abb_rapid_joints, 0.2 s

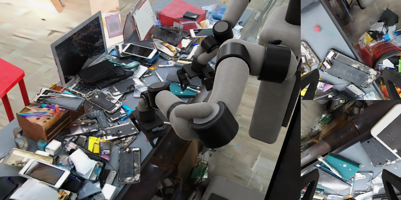R joints -74 46 -103 -129 -33 30 -60, 291 -57 126, 17 -5 -98, 54 84 5, 89. L joints -4 91 -22 -145 -24 13 -70, 318 245 102, -1 0 -100, -88 48 1, 89. Camera -116 999 1002, 37 -66 -65, -87 -49 0
T_ROB_R: MoveAbsJ [-74.3,46.0,-103.1,-129.0,-32.9,30.3,-59.6], vmax, fine, tool0;
T_ROB_R: g_MoveTo 89.3;
T_ROB_L: MoveAbsJ [-4.1,91.4,-21.8,-145.2,-23.9,12.8,-70.0], vmax, fine, tool0;
T_ROB_L: g_MoveTo 89.4;

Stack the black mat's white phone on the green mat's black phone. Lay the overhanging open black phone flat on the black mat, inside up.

T_ROB_R: MoveAbsJ [-74.9,41.9,-104.7,-126.7,-35.7,27.8,-61.4], vmax, fine, tool0;
T_ROB_L: MoveAbsJ [-4.0,90.7,-22.2,-144.2,-22.6,18.9,-68.4], vmax, fine, tool0;
T_ROB_L: g_MoveTo 89.1;
